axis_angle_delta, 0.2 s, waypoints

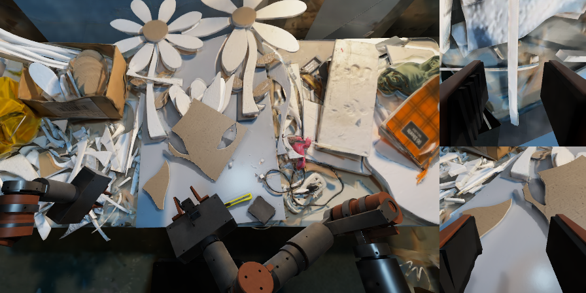R 537 11 191, 68 47 -56, 57 -82 0, 43. L 535 290 84, -1 -2 -100, 87 -49 0, 35. Base. Camera 500 -73 783, 29 -1 -96, 2 -100 1

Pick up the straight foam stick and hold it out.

right position: 0.0 0.0 0.0; rotation: 0.03 0.09 -1.00 0.1; gripper: 4.2
left position: -0.2 0.0 -1.0; rotation: 0.92 -0.22 0.32 0.5; gripper: 2.3
base: 0.0 0.0 0.0
